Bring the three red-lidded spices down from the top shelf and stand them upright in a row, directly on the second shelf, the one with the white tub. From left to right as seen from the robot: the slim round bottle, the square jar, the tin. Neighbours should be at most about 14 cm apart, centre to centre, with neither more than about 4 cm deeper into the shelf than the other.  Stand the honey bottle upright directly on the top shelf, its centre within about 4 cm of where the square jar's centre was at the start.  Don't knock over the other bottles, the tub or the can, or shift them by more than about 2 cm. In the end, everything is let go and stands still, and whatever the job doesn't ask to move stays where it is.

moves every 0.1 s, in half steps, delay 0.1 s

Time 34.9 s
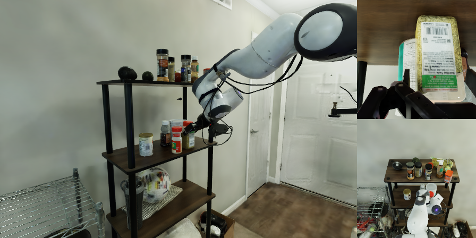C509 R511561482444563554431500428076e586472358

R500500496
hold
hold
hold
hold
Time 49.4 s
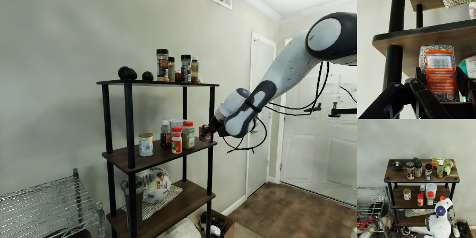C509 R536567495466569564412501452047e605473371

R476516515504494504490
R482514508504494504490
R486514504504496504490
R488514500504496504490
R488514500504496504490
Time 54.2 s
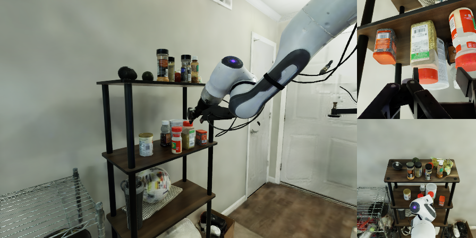C509 R517540459474569567407500464054e607457340

R408472494512524504500
R418478498510518504500
R406484508512518504500
R402492520516522504500
R391496527518526504500
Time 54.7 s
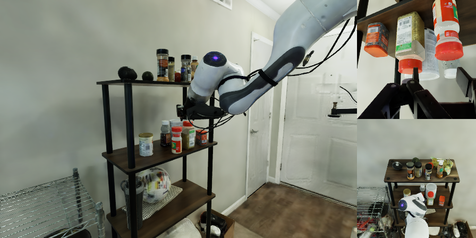C509 R506536455482564575403501476054e603458341

R403500524514520504500
R397506537516520504500
R403510548518520504500
R405510556520520504500
R409514552518518504500
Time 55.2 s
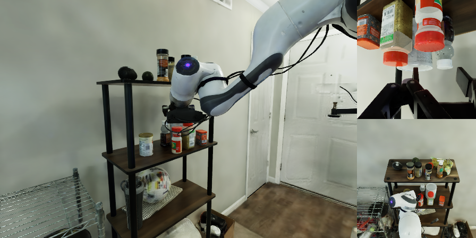C509 R493536459491555583401501489054e593463345

R417514548516514502500
R429514544514512502500
R439512540512510502500
R447510535512510500500
R453508531510508500500
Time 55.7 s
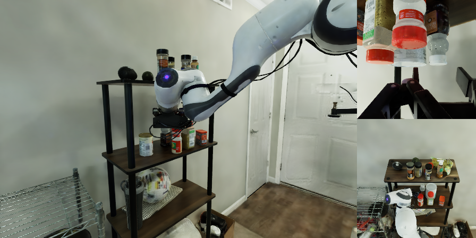C509 R485538465497549587400500497054e583469350

R455508525510506500500
R457508523510506500500
R459508523510506500500
R460508519508506500500
R464506515506504500500
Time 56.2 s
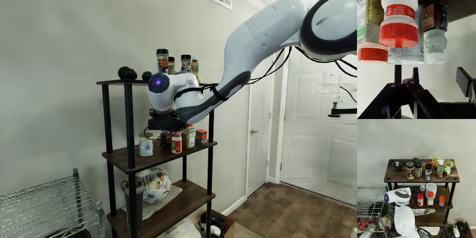C509 R483538468500546589400500500054e579473352

R468506511
R472506509
R474506507
R476506505
R478506505
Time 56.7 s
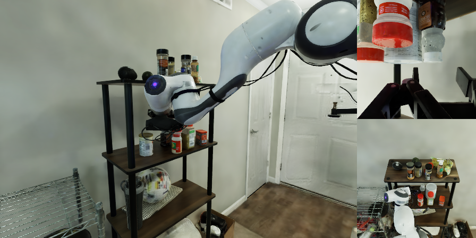C509 R480538469501545589400500502054e577475352

R484506502
R492504502
hold
R504498502
R506498500
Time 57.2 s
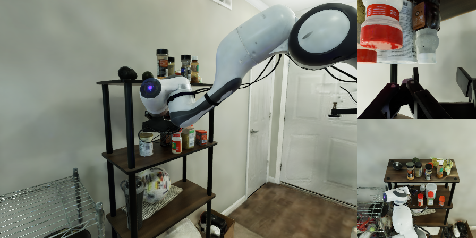C509 R478539470502543590400500502054e574477353

R504500498
R504500496
R504500496
R502500496
R502500496
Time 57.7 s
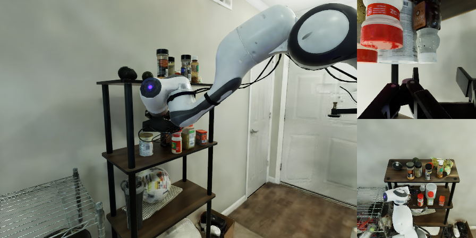C509 R478539470502544590400500502054e575477353

R502500496
R502500496
R502500496
R502500496
R502500496
R502500496
R502500496
R502500496
R502500496
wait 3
